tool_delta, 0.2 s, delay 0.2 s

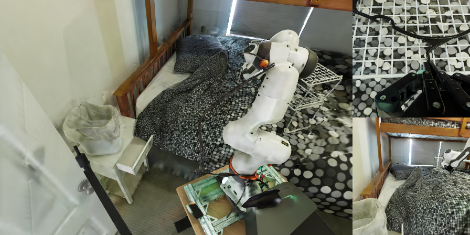R 615 787 1103, 58 79 19, 32 -1 -95, 7. Camera 970, 0 72 69, 100 0 0

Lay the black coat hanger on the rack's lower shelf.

R505495501502501496493
